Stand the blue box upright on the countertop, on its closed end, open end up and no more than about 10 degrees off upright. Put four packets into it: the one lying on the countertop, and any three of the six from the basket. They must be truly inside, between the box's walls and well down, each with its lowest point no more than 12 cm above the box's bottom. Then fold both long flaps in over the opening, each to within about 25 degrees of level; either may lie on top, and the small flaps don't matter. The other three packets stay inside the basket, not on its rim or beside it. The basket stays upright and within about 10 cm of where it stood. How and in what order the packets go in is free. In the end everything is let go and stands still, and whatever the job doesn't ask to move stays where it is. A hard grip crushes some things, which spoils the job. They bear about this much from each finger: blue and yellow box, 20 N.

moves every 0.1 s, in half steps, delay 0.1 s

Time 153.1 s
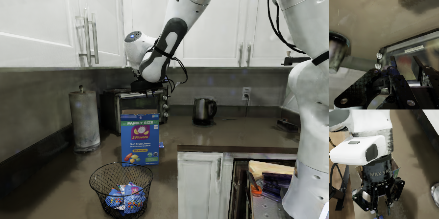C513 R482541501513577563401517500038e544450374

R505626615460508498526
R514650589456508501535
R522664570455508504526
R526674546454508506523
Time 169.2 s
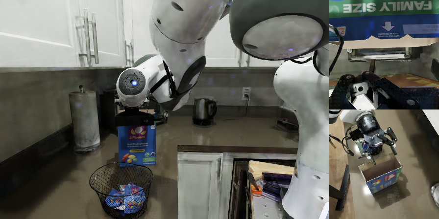C513 R463541453481541589402493483082e537468318

R468490403427500532495
R457520388420504533487e618328651
R448542378416506533491
R450570374414510528484
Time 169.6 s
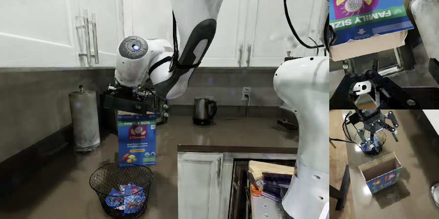C513 R457541440473563573405471489068e548448331

R455582383415512525492
R473588397420516520484
R486586411424518515491
R499562443447512508493
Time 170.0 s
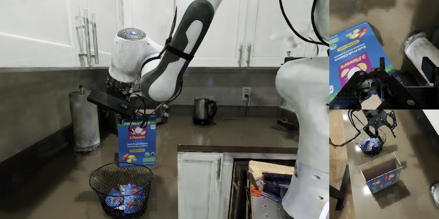C513 R450554423467584543410459511050e555439349

R522572440447514501491
R541588430441514496491
R561602413430516490483
R577604407426516485492
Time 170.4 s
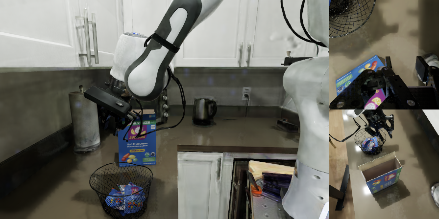C513 R451563413467592520412462529041e557438359

R584592406424514478493
R589580403423512476500
R583566407423510471500
R573558412421510470500
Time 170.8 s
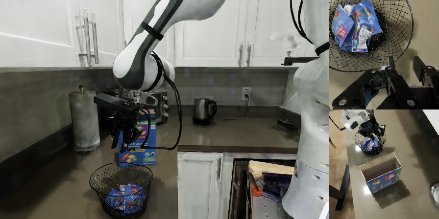C513 R463574400476596486412484544033e558438365

R554552425424508469500
R539554439425508468500
R520554463446506474500
R506552481466506483500
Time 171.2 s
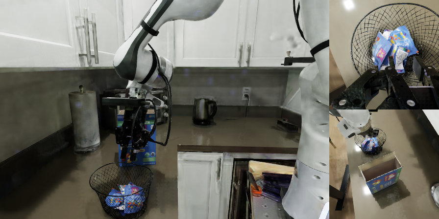C513 R471576390487589455412511546033e557439369

R499548487481504488500
R498540484487504490500
R500534485488504493500
R503532488490506493500
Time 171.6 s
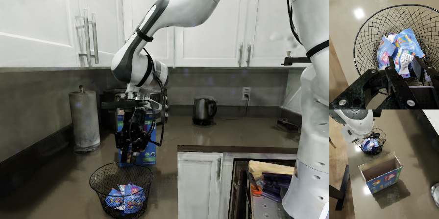C513 R470578389489587451412515546033e553442372

R504530495492506492500
R504522500496504494500
R502512501
hold
